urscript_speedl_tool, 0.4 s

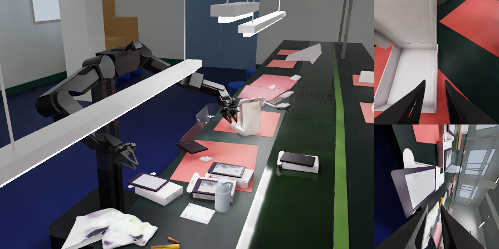R -229 711 1424, 78 44 -45, 38 -90 -22, 26. L 290 758 2134, 33 71 -62, -89 1 -46, 39. Camera 821, 0 34 94, 100 0 0

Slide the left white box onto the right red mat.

speedl(in_tool([-0.007, -0.090, -0.041, -0.64, 0.01, 0.00]), a=5) # right
rq_move(189) # right
speedl(in_tool([0.000, 0.000, 0.000, 0.00, 0.00, 0.00]), a=5) # left
rq_move(153) # left
